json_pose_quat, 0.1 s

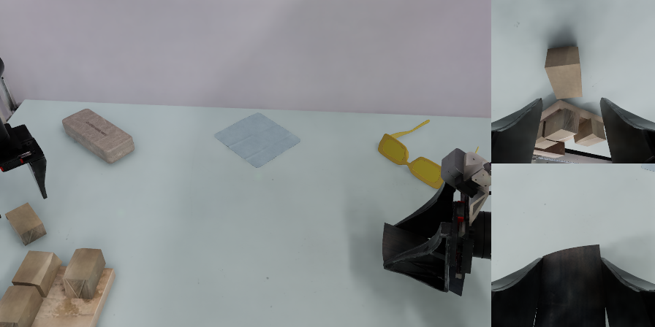R 337 -189 96, 32 91 -27, 94 -34 -1, 61. L 411 383 74, 2 -1 -100, 65 -76 2, 65. Camera -34 7 565, 75 3 -67, 5 -100 1
{"right": {"position": [0.337, -0.189, 0.096], "rotation": [0.351, -0.654, -0.456, -0.491], "gripper": 0.061}, "left": {"position": [0.411, 0.383, 0.074], "rotation": [0.008, 0.939, 0.344, 0.006], "gripper": 0.065}}

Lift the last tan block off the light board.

{"right": {"rotation": [0.351, -0.655, -0.456, -0.490], "gripper": 0.043}, "left": {"position": [0.400, 0.387, 0.070], "rotation": [0.010, 0.921, 0.385, -0.054], "gripper": 0.066}}
